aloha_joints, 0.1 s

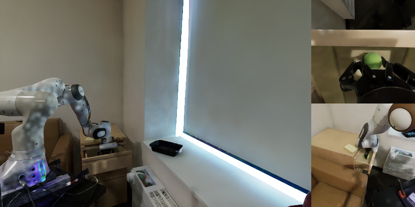R joints 31 74 -17 -84 39 153 -64, 617 149 -154, 0 0 -100, -80 60 0, 66. Camera -364 -818 519, 88 45 -13, 46 -89 2
[0.547, 1.297, -0.301, -1.470, 0.689, 2.664, -1.122, 0.74]

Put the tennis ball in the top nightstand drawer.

[0.551, 1.290, -0.303, -1.479, 0.686, 2.659, -1.122, 0.29]
